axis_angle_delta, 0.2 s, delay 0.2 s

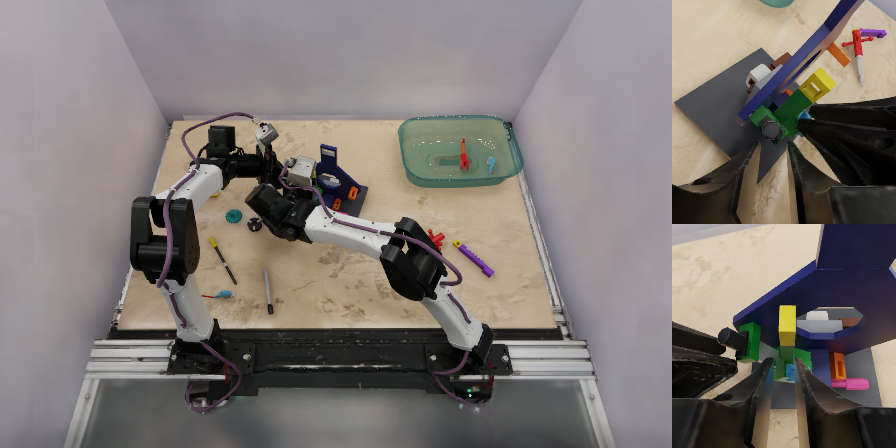R 399 80 148, 92 -29 -27, -30 -95 -2, 19. L 426 127 149, 25 -92 -31, -86 -36 37, 23. Camera -155 12 954, 48 0 -87, 0 -100 0

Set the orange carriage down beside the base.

right position: -1.5 0.1 0.7; rotation: -0.79 -0.39 -0.46 1.0; gripper: 1.9
left position: 0.2 0.5 1.3; rotation: -0.05 -1.00 0.07 2.3; gripper: 2.2
